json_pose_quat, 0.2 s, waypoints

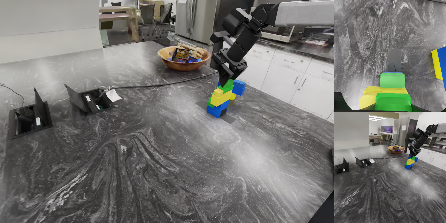R 424 -86 157, 42 -12 -90, -29 -96 -1, 55. Camera 288 568 460, 43 -69 -58, -84 -54 2
{"arm": {"position": [0.424, -0.086, 0.157], "rotation": [0.027, 0.964, -0.144, 0.224], "gripper": 0.055}}

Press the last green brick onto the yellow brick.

{"arm": {"position": [0.422, -0.086, 0.137], "rotation": [0.031, 0.970, -0.142, 0.196], "gripper": 0.045}}
